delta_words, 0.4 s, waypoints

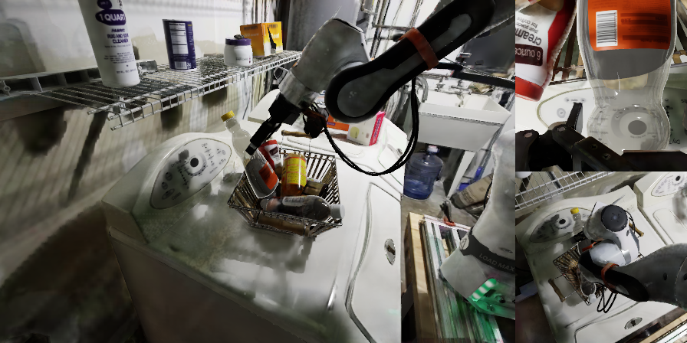R 6 292 602, -49 86 15, -37 -5 -93, 85. Camera 456, 2 52 85, 100 -5 0

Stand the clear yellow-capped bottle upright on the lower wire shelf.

R left 25 down 30 away 9 ccw 1 tipleft 1
